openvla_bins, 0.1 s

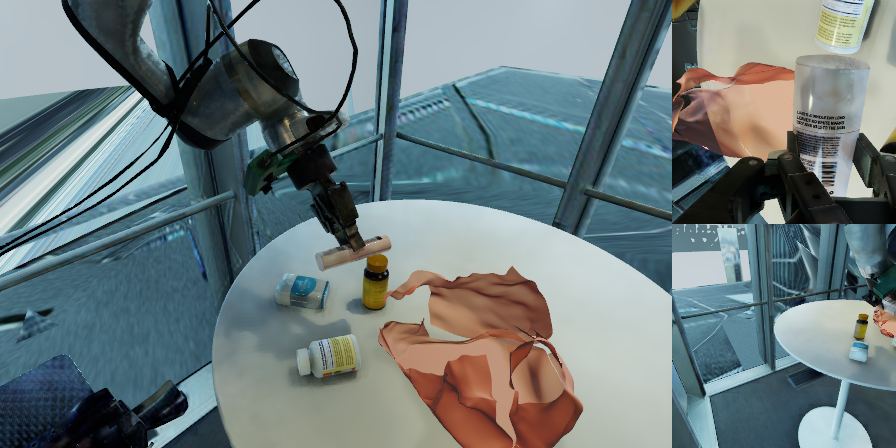R 25 33 632, 47 88 0, -27 15 95, 44. Camera 544, 0 -85 -53

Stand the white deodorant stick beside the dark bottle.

127 126 139 116 123 120 10
